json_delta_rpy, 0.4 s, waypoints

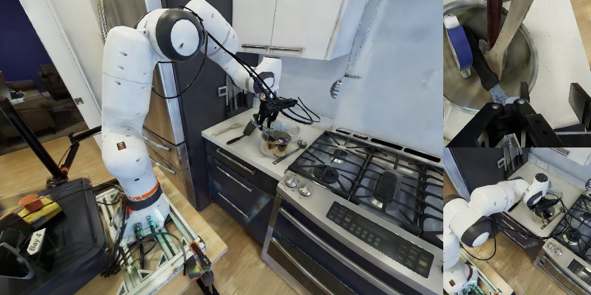R 653 -36 186, 9 2 -100, -94 34 -8, 44. Camera -38 -511 634, 51 63 -58, 77 -64 -2

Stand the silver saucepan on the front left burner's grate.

{"arm": {"position": {"x": 17.6, "y": 1.1, "z": -103.8}, "rotation": {"roll": 0.1, "pitch": 0.1, "yaw": -1.7}}}
